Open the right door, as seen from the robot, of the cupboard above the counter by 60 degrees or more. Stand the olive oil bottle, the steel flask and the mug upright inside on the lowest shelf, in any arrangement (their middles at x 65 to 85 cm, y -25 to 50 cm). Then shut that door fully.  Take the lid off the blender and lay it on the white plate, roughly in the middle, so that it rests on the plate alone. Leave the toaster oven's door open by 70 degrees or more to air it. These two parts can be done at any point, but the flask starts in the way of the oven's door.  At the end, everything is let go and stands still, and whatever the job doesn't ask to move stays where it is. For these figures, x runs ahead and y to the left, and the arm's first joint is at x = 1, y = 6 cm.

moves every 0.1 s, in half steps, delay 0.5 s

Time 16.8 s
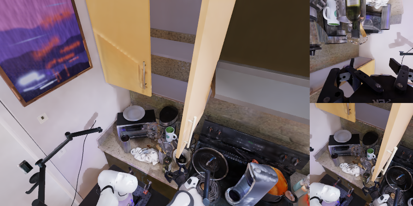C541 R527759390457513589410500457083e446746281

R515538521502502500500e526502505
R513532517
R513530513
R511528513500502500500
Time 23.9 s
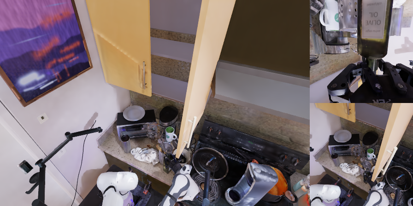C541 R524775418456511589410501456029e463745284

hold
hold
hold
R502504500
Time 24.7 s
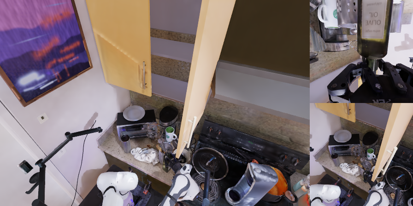C541 R524772418456508589410500455029e462747283

R500506502
R500504502
R500504502
hold
R492482496498506498490
R487460487498510498490
R473418475498522498490
R462380464500534500490
R452356458502542502490
R444352455502546502490
R442356459502546502490
R446358465504546502490e296502535
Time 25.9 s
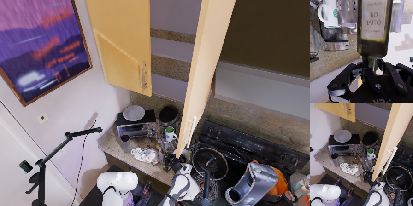C541 R524769417457509590410500457029e456746283

R449356472504546504490e314506548
R453358476504546504490
R465362486504546504490
R472364495506548504490e373506566
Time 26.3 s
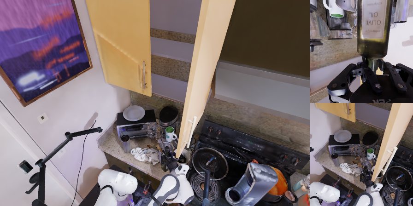C541 R519750410471511595404501471029e437743282

R483362511508548504490e397490565
R495366524506550504490
R512372543504552504490
R526374555504554504490
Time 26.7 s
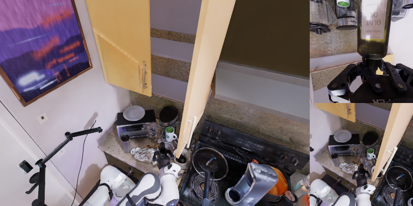C541 R511727404492512599400502492029e410743288

R539374564504550504490e481400557
R551372566504546506490e493374566
R571372571500540506490
R589374574498538508490
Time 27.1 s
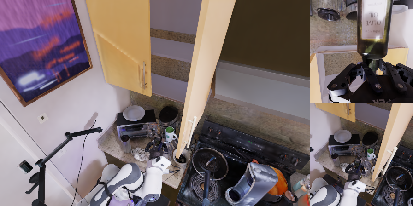C541 R506704404514510598401503514029e394743297

R607376579498534508490
R599414563498524508490
R607414565498522508490
R615408567498522506490
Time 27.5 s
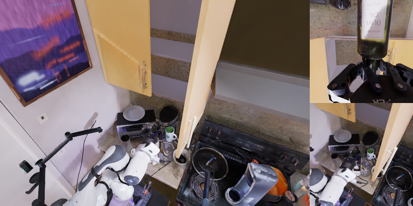C541 R504684412536506593407503536029e390736303

R619388573500524506490
R605416559500520504490
R613412565498520504490e566388597
R619408567498522504490
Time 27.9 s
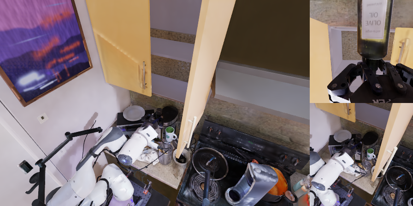C541 R509665422547508588412502547029e392718313

R625392574498524504490
R613418559498522502490
R621414562498522502490
R629422568498520502490
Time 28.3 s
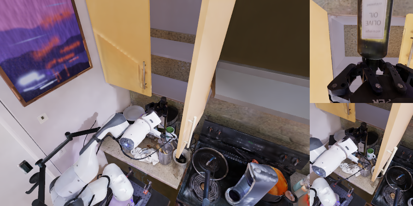C541 R515652429551507586414501551029e397706321

R637416576500520502490
R623442562500518502490
R627462564500516504490
R629476564498514502490
